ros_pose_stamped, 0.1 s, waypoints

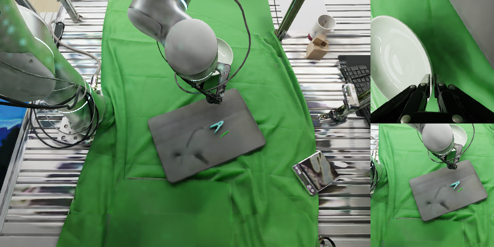R 419 151 63, 13 47 -87, -23 -84 -49, 4. Camera 363 -315 726, -1 37 -93, 100 1 -1
pose: {position: {x: 0.4190, y: 0.1508, z: 0.0631}, orientation: {x: -0.959, y: 0.126, z: -0.033, w: 0.250}}
gripper: {position: 0.0038}

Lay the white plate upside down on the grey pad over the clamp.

pose: {position: {x: 0.4222, y: 0.1523, z: 0.0686}, orientation: {x: -0.960, y: 0.126, z: -0.032, w: 0.248}}
gripper: {position: 0.0000}
